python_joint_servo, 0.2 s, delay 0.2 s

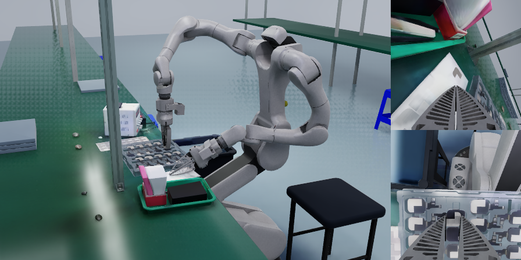R joints 33 -41 -143 -102 -18 38 42, 440 -210 41, -1 -1 -100, -8 100 0, 30. L joints 114 2 22 -124 -61 3 36, 494 54 14, 86 -13 -49, 39 -46 80, 0. Camera 958 1625 811, -32 -88 -34, -94 34 0
right.servo_j([0.575, -0.719, -2.505, -1.777, -0.306, 0.655, 0.737])
right.gripper.move(0.030)
left.servo_j([1.992, 0.034, 0.385, -2.165, -1.062, 0.050, 0.632])
left.gripper.move(0.000)

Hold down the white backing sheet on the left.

right.servo_j([0.554, -0.716, -2.503, -1.773, -0.322, 0.638, 0.725])
right.gripper.move(0.026)
left.servo_j([1.994, 0.032, 0.381, -2.161, -1.067, 0.048, 0.632])
